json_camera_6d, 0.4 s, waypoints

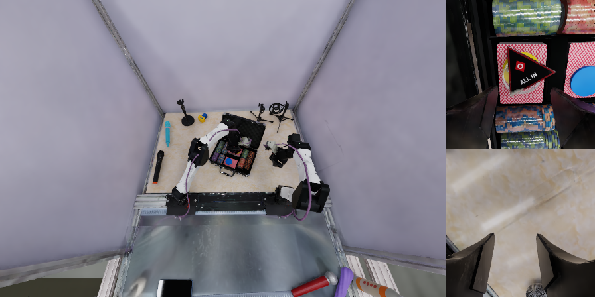R 332 80 925, -39 23 89, 47 -78 41, 53. L 85 -4 1047, 42 61 67, -41 79 -46, 69. Camera 978, -4 -49 -87
{"right": {"position": [0.332, 0.080, 0.925], "rotation": [-0.789, -0.582, -0.195, 0.473, -0.779, 0.411], "gripper": 0.053}, "left": {"position": [0.085, -0.004, 1.047], "rotation": [0.808, 0.081, -0.583, -0.412, 0.785, -0.462], "gripper": 0.069}}

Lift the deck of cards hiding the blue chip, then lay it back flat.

{"right": {"position": [0.332, 0.080, 0.925], "rotation": [-0.789, -0.582, -0.195, 0.473, -0.779, 0.411], "gripper": 0.053}, "left": {"position": [0.089, 0.009, 1.065], "rotation": [0.796, 0.094, -0.598, -0.421, 0.796, -0.435], "gripper": 0.068}}
